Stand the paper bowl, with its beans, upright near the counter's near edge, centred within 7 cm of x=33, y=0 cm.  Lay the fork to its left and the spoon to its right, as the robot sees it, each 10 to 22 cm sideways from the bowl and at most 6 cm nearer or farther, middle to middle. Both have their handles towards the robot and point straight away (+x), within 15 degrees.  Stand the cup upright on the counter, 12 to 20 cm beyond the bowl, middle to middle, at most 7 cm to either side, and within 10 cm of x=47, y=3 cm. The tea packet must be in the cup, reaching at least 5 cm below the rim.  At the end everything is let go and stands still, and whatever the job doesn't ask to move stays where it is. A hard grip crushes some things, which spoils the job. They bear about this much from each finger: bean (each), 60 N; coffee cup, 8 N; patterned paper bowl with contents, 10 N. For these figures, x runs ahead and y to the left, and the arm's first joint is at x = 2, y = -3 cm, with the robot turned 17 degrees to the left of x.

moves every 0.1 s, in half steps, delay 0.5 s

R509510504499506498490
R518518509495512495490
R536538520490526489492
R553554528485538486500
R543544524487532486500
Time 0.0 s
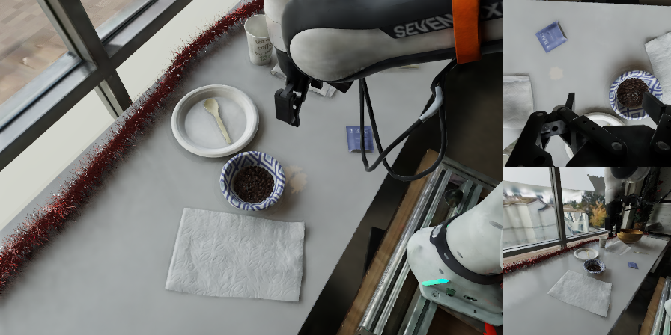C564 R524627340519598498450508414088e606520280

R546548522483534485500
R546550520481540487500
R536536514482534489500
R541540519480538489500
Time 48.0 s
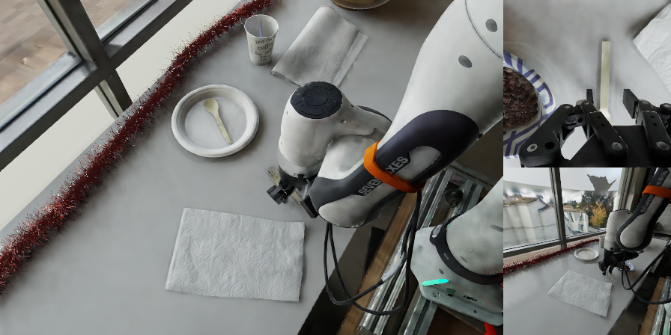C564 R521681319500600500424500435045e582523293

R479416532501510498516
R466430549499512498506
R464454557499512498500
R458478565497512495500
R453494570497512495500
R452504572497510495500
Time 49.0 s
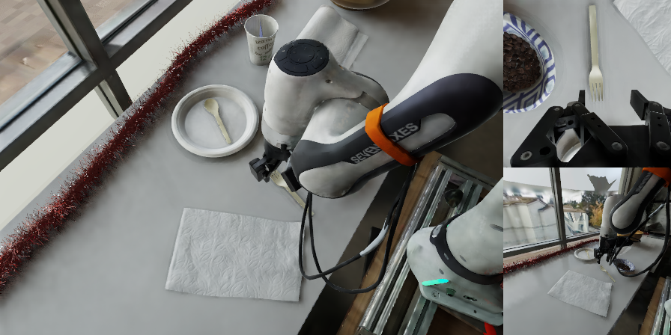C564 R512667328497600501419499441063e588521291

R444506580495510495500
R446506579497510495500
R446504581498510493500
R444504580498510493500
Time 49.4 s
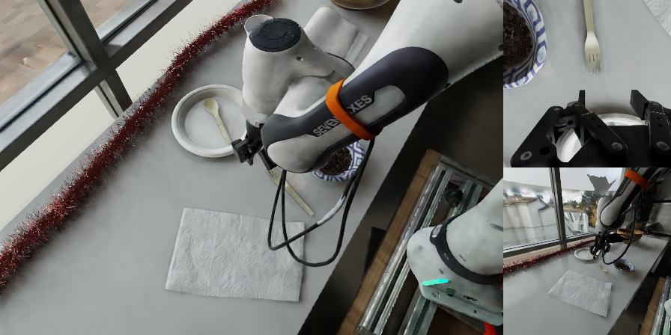C564 R503668338498600501416499445063e580524296

R445504576496510493500
R462504556495508495500
R470504552497506495500
R476502545497506495500
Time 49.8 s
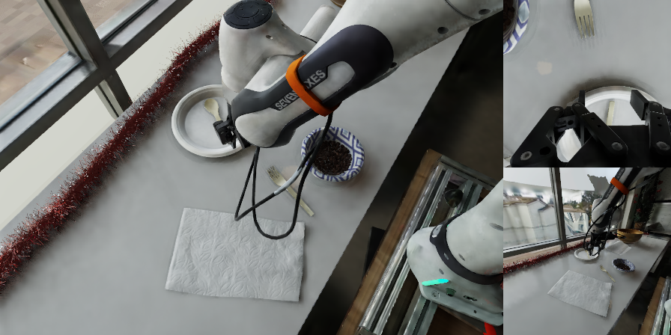C564 R492668350497600501413498450063e571528302

R478500544497506495500
R481498541497506495500
R486496538497504495500
R492496531497504495500
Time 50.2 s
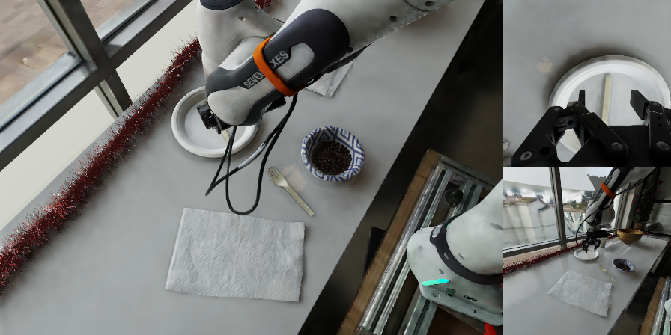C564 R484669359498600501411498454063e564532306

R495496528497504495500
R498496524497504495500
R498496524497504495500
R498496524497504495500
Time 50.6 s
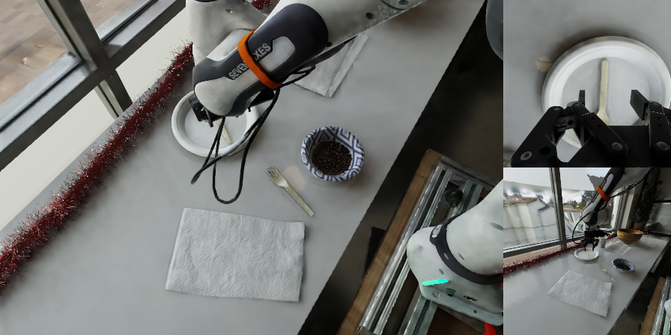C564 R481669363498600501410498456063e561535309

R500494523497504495500
R504494518497502495500
R509494515497502495500
R510494511497502495500
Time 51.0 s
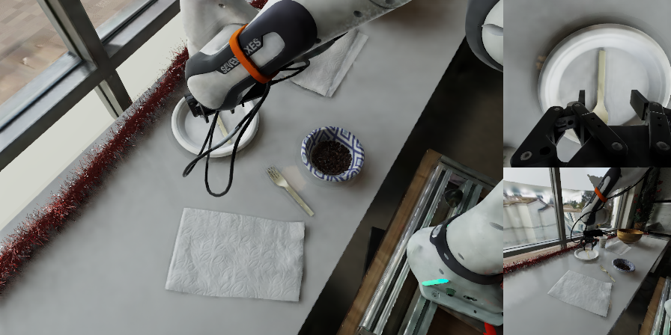C564 R478670366498600501410498457063e559537310

R512494509
R512494509
R510494509
R507496506
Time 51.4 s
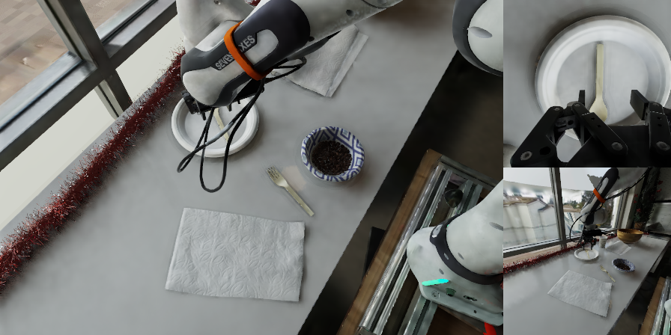C564 R476670368498600501409498458063e558538311

hold
hold
hold
hold
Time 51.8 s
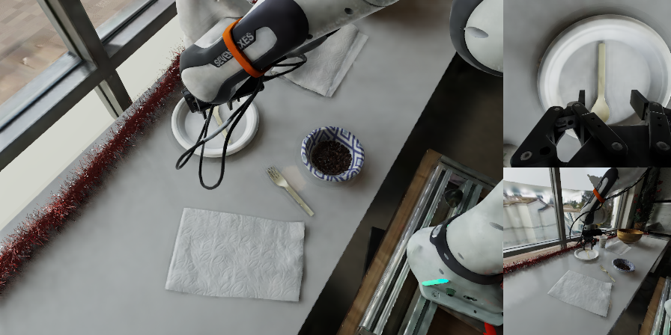C564 R477669369499600500409499459063e558538311

R499512498500498500476
R499524498500498500476
R496540499500498500479
R494552500502496501489
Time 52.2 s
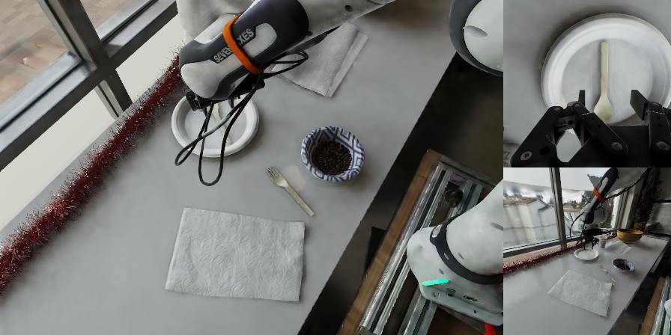C564 R478669369500600499409500459063e558538311

R491554504
R488550507
R488540507
R488530507503498505500
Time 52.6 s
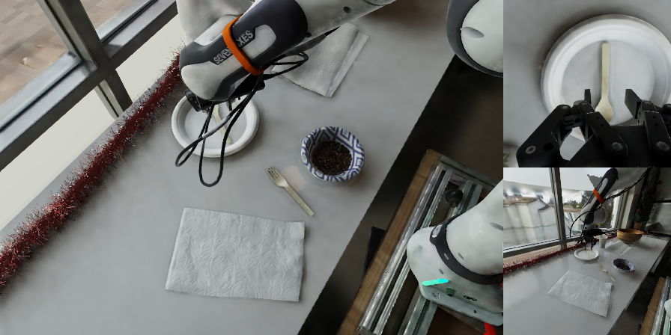C564 R479671368501600499409500459040e557539312

R488522507503498505500
R488518507503498505500
R488512507503498505500
R488508505502498507500
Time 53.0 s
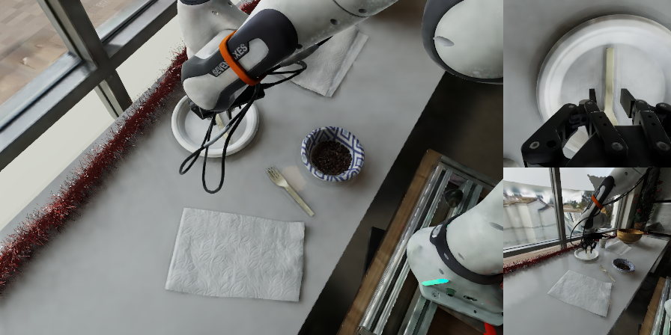C564 R479678368503600498409502458038e554542313

R488504505504498507500
R490502506504498507500
R491502504503498505500
R493504504
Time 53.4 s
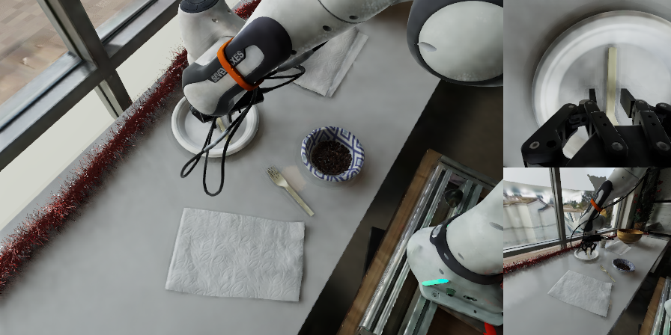C564 R479681368503600498409502458038e553543314

R496504501503500505462
R496502501501500502462
R501500498501500502464
R501498496500500500474
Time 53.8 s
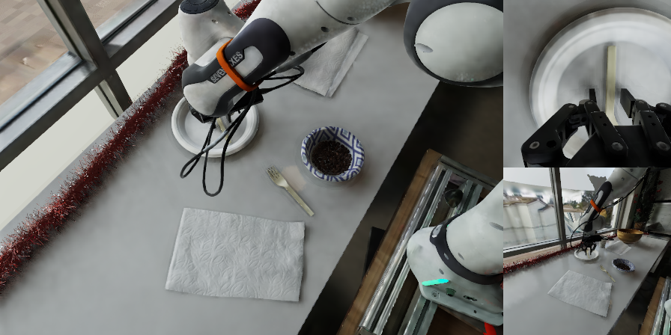C564 R478681369502600499409501458038e552544314

R503498497500500500485
R503498495500500500490
R503484495500500500490
R503470495500500500490
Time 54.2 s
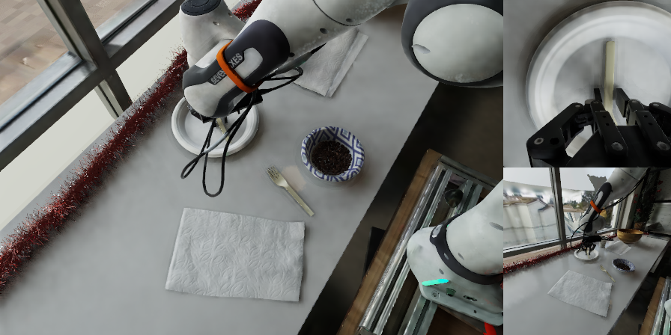C564 R477682369500600500409500458021e552544315

R503446495
R503424495
R508434492
R513450489
R518470488497500495490
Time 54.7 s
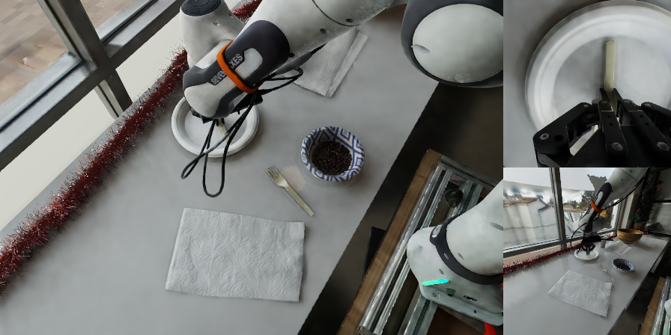C564 R477682370500600500409500458010e553543314

R518486488497500495490
R518490488498500493490
R515490490498500493490
R512488493
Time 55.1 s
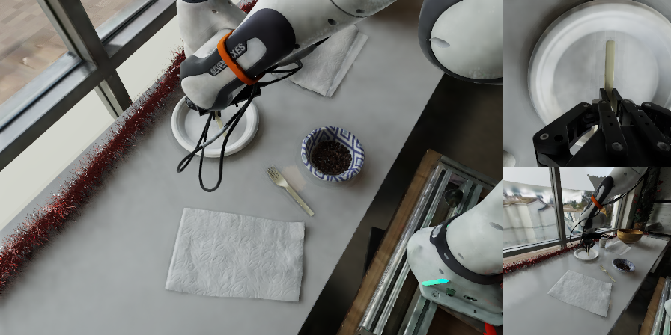C564 R475675370498600501409498458010e555541313

R509488496
R506492500
R504496501
R503502503
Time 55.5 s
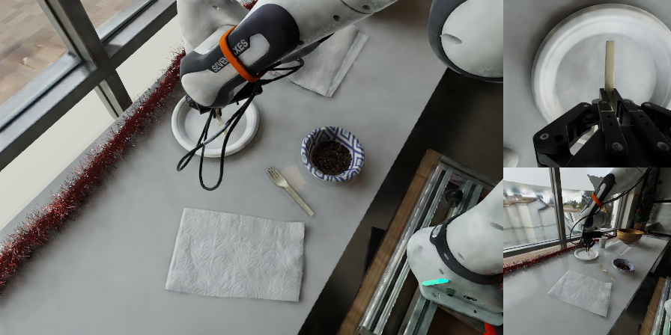C564 R476674369499600500409499458011e556540312

R501504502
R501504504
R499502504
R499502504
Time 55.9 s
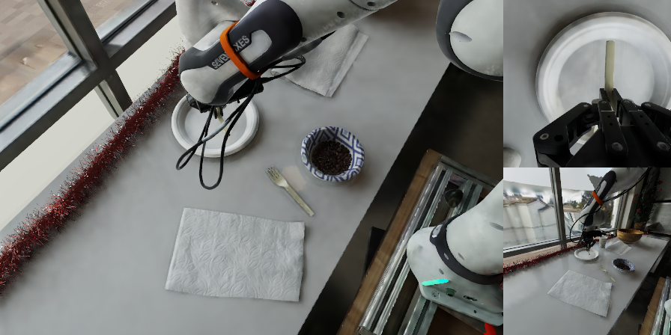C564 R477672368500600499409499458011e557539312

R499502504
R497502503
hold
hold
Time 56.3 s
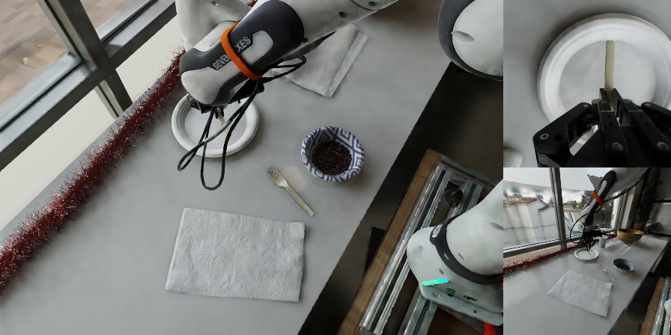C564 R478672368501600500409500458011e557539312

hold
R514498502
R529496501499498502490
R558490499499494502490
R582482497499492502490
R586476496499490504490
R595472494501490504490
R597472493500488506490
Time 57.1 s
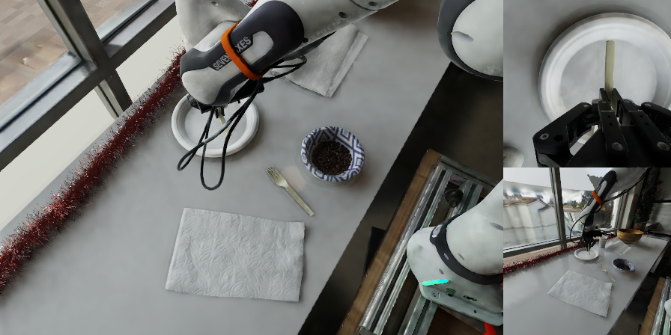C564 R479672369501600500409501458011e558538312

R602474490502488507490
R604476490502486507490
R606476489503486505490
R604476490503486505490
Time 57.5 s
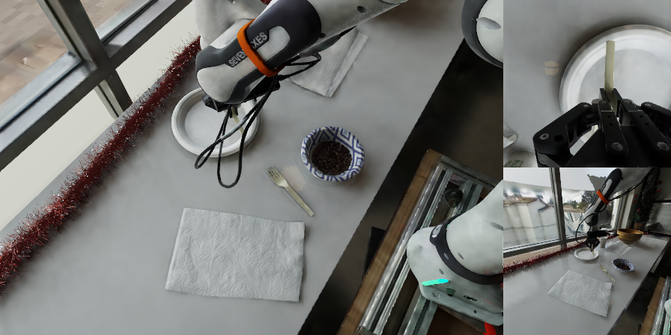C564 R489671369503600499410502457011e562535310

R604478490503488505490
R604480490502488507490
R603482492502486507490
R603484492502486507490
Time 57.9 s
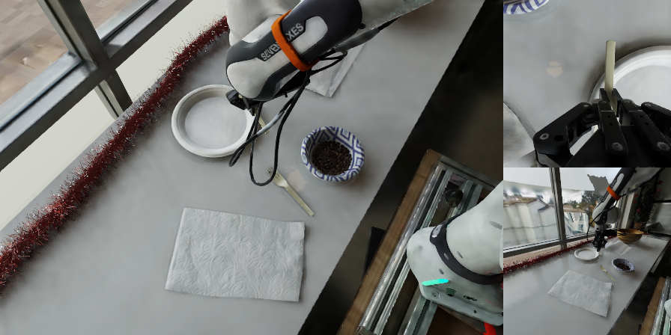C564 R504669369503600499412502453011e571530308

R603484492502486507490
R601486494503486505490
R601488494505486505490
R601492494505486505490
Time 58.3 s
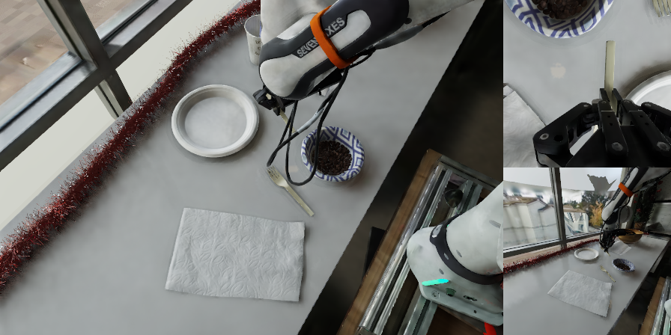C564 R517667368503600498413502451011e578526305

R601494494504486507490
R601496494504486507490
R600496495504486507490
R599498495505486505490
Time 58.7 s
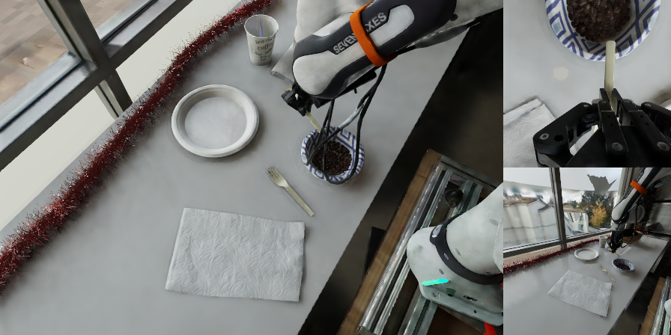C564 R532667367503600498415501447011e586523301

R598498497505486505490
R596500496505486505490
R594502498505488505490
R583516499507488506490
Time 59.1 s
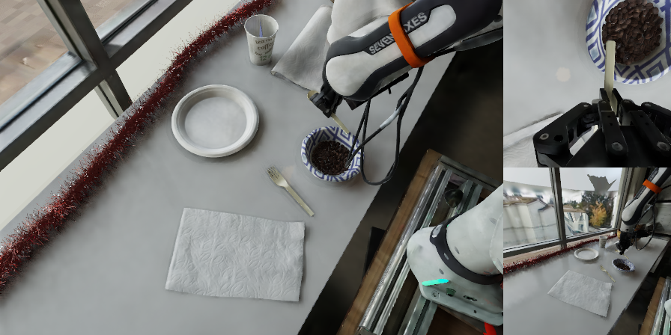C564 R549667366502600497418501442011e594521297

R568526499507490506490
R550528499505490505490
R532534502505492503490
R519536507505494503490
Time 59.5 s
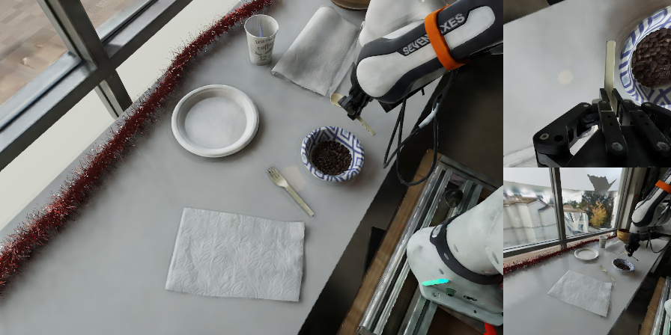C564 R564668365503600497421500439011e600521295

R512538509503494503490
R510536511
R503532511
R501528513
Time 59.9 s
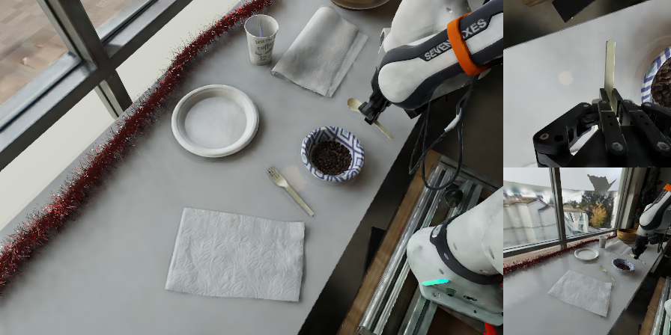C564 R572672364501600498423499437011e602521295

R499524512
R498522514
R500522515
R500518515
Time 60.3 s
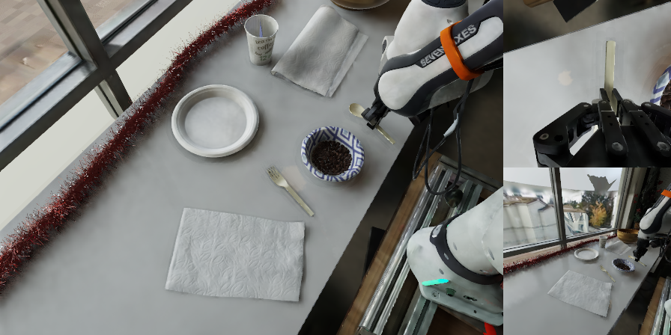C564 R574676364501600498423499436011e600521298

R500514516
R500510516
R500504516506498502534
R500502516506498502534
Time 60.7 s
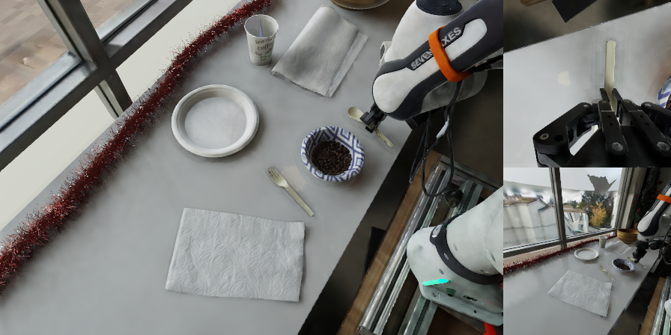C564 R574679363501600497424499435011e597522301

R500502516506498502533
R500502515504498501523
R501502513504498501514
R502502509
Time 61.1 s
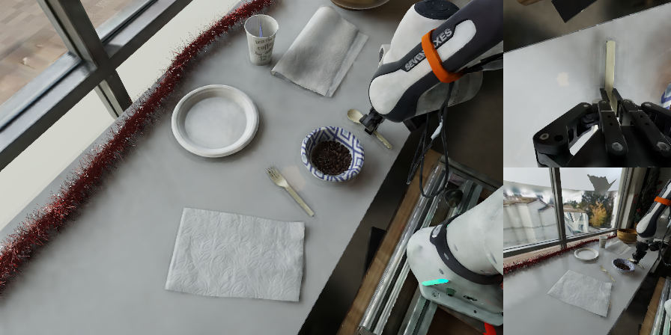C564 R574681363501600497424499435011e595522303

R500502506
hold
hold
hold
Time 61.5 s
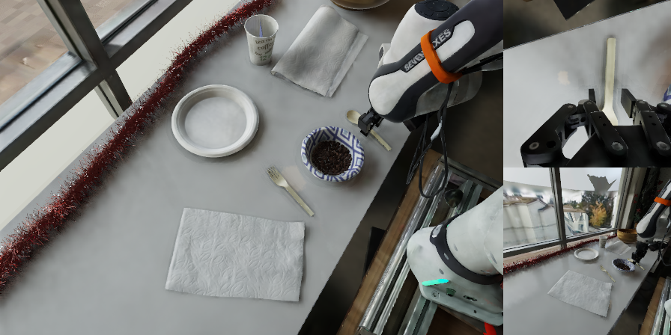C564 R574681364500600499424500435045e595523303

hold
hold
R501484498
R501468498
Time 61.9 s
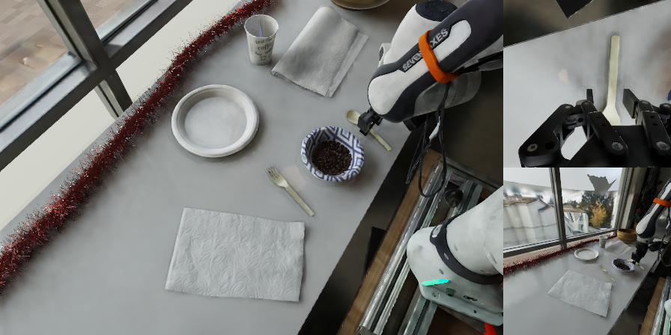C564 R574681365500600500424500435045e594523304

R498434499493488494500
R497406497486478490500
R486378505482470483540
R478364513482464481540
R468362520484458475540
R460368525484454473531
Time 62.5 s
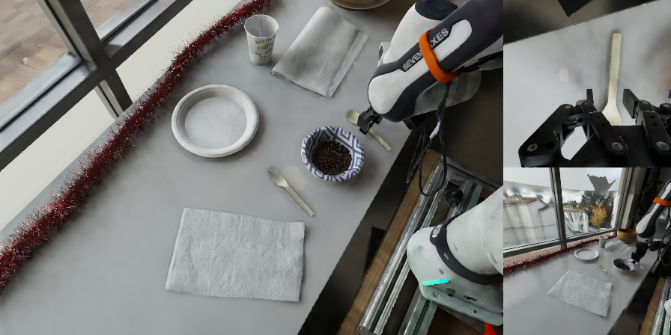C564 R574680366501600500425501433045e595522303

R457372528485454469522
R456376534486454465512
R456388540489452464500
R457400546489452462500
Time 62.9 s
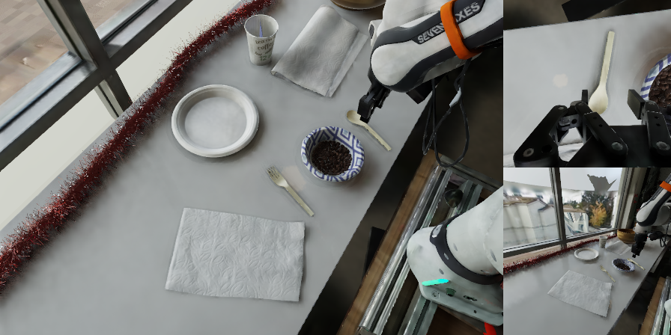C564 R569663368508599491439498421066e602521294

R456428550492454461500
R455448554492454459500
R454478558495454457500
R453496560497454456500
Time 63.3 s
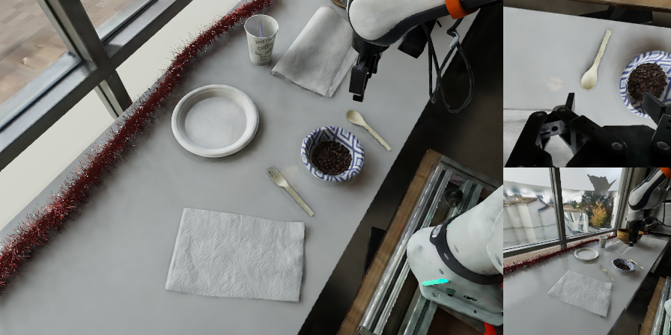C564 R560645371522597488459498409088e601520292

R454518558499456456500
R456528557501456457500
R453530560505456458500
R451528561507456458500
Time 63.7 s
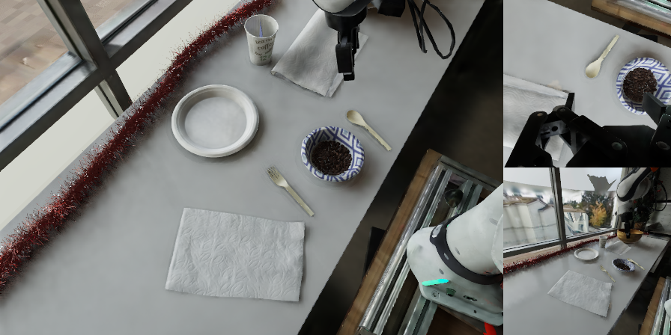C564 R550636376537592492483498401088e592522297

R443520566511458459500
R438514569512458462500
R451502560510470470500
R449498561512472472500
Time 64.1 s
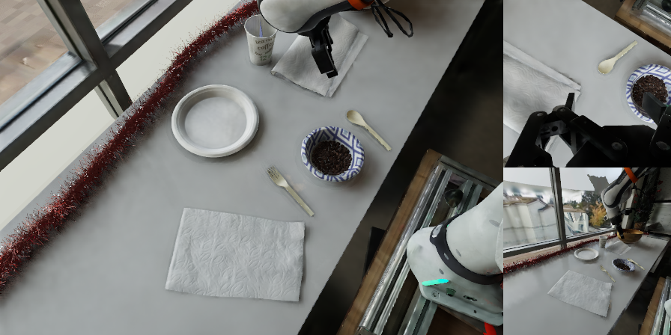C564 R541642382553585502507498400088e579526305

R444492564513472473500
R444490564515472473500
R436490564515472473500
R431490567517474475500
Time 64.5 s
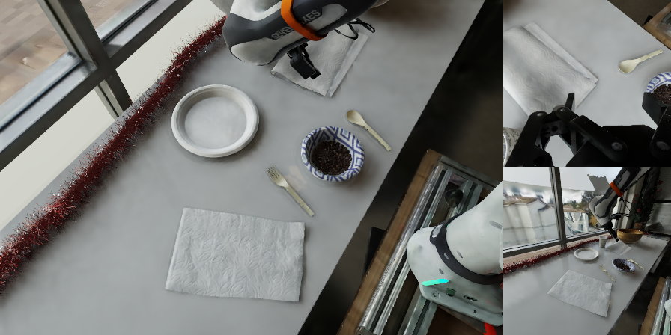C564 R531648389562576517529498404088e567533310

R426488569517474475500
R423486573517474475500
R421484572518476478500
R424484569518478480500
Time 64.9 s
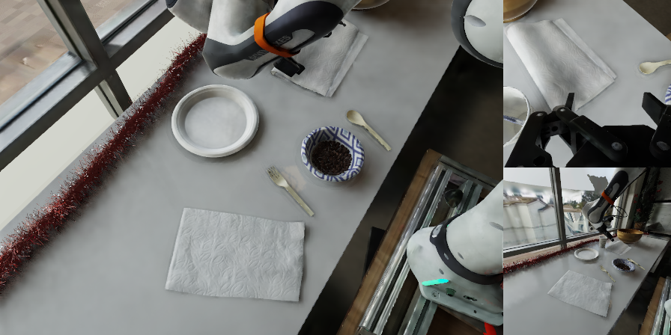C564 R522651395565570530543498410088e558539313

R446482556517484484500
R453478552517486484500
R460474549516486486500
R463472546516488486500
